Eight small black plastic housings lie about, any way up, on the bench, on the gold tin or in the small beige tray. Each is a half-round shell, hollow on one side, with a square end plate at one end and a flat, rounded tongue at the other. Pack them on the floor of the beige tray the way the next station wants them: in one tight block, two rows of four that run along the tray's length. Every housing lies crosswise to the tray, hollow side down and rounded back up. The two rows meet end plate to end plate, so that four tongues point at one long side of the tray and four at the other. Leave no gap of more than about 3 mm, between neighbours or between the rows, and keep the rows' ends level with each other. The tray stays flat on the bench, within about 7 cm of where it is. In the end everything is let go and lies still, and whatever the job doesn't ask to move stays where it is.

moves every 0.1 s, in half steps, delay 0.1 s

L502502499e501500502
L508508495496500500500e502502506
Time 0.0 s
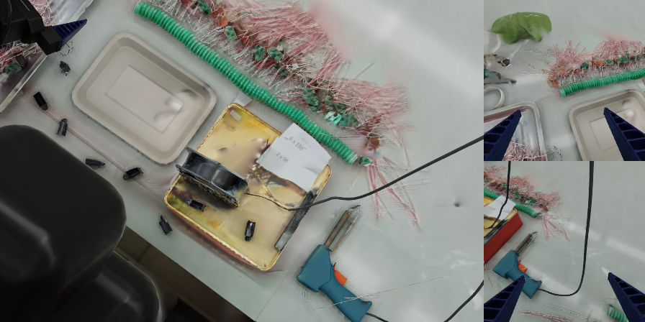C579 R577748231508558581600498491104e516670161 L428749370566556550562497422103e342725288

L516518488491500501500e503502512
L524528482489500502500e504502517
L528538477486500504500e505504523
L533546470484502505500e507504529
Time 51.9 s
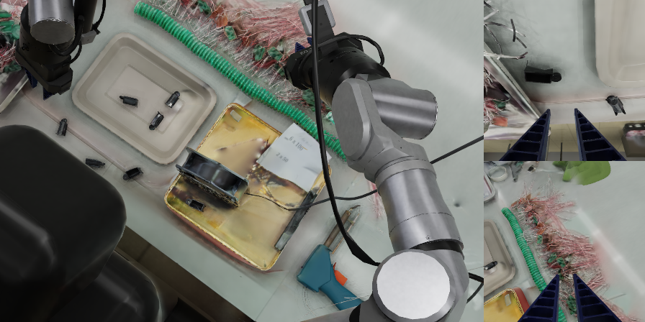C579 R526748351471571564591500541019e546668247 L404794343472594479574506433031e378685353

L509494518514466496500
L508496516516466495500
L508496516516466495500
L508496512513466494500
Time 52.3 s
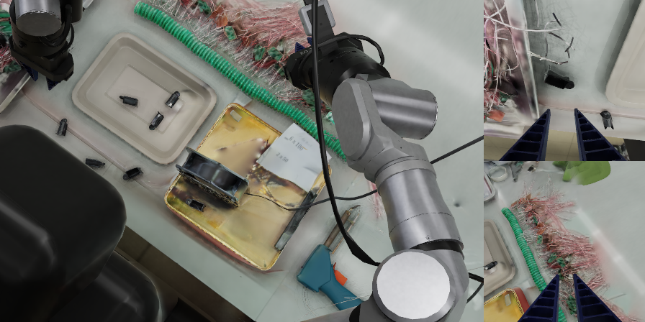C579 R526748351471571564591500541019e546668247 L405793347480597483589511455031e373682352

L508496512514466496500
L505496511516466495500
L506496510516468495500
L505498508514468496500
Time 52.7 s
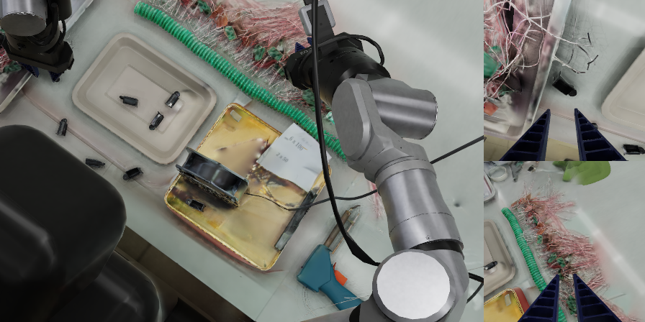C579 R526748351471571564591500541019e546668247 L406792350487599490597511481031e369679351

L507498507514468496500
L504498507514466496500
L505498504513466494500
L505498504514466496500
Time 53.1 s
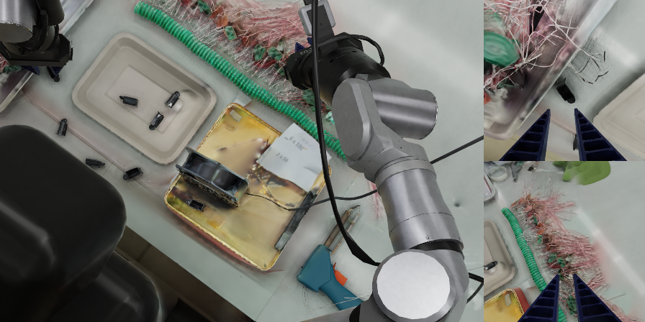C579 R526748351471571564591500541019e546668247 L407791352491600498599509507031e366677350

L503498505514468496500
L505498504516468495500
L502498503516466495500
L504498500513466494493
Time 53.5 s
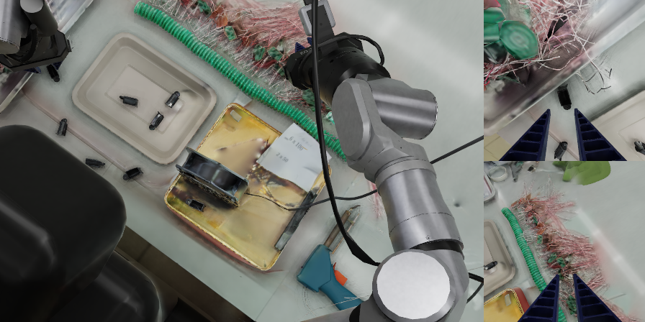C579 R526748351471571564591500541019e546668247 L408791353493599508594504533031e363676349

L503500501514468496493
L502500499508482497500
L501500494
hold
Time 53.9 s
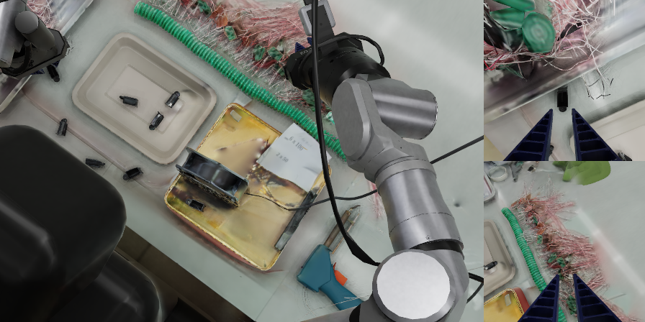C579 R526748351471571564591500541019e546668247 L408791354494599513588500547025e363677348

hold
L502516499
L500532500500502500500
L497534502
L495528503498502501500
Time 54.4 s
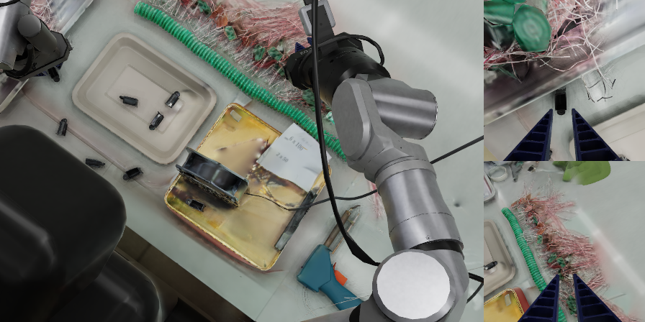C579 R526748351471571564591500541019e546668247 L408795353494599513589499546025e363679349

L498518504
L497514502
L497510499
L497506499
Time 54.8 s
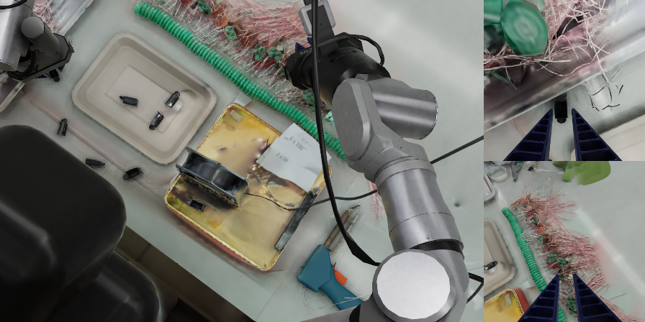C579 R526748351471571564591500541019e546668247 L408798354494599512589500545025e364681349

L498502501500500500484
L498502501500500500484
L498502501500500500490
L498502501500500500495
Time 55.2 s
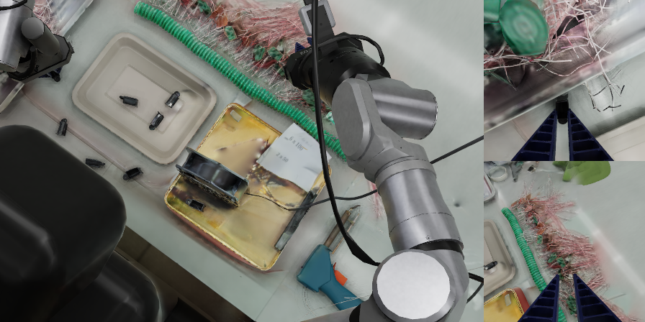C579 R526748351471571564591500541019e546668247 L408798354494599512589500545015e364681349

L498496501500500500495
L498490501500500500495
L498480501500500500504
L502472499
L504480502
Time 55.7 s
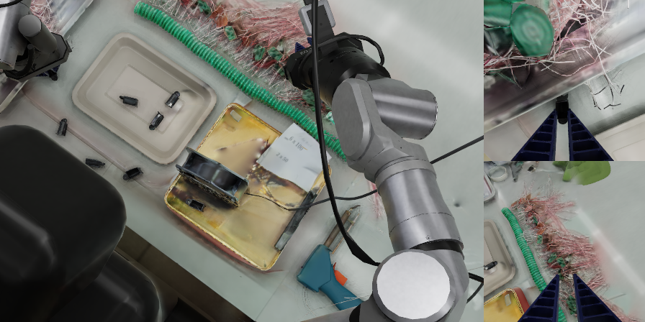C579 R526748351471571564591500541019e546668247 L407795354494599512589500545015e363680349

L506492501
L503496501
hold
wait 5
L523486499500514500500
